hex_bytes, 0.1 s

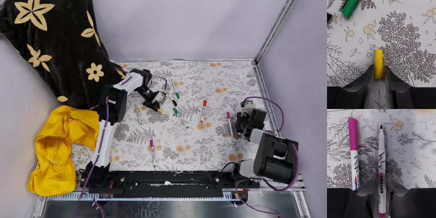R 381 954 452, 0 71 70, 100 0 0, 9. L -48 954 554, 62 70 -34, -48 0 -88, 13. Camera 972, -1 87 50, 100 2 0

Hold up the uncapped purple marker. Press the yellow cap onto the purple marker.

8807F27548077E2808FFF800800800800800800FFF
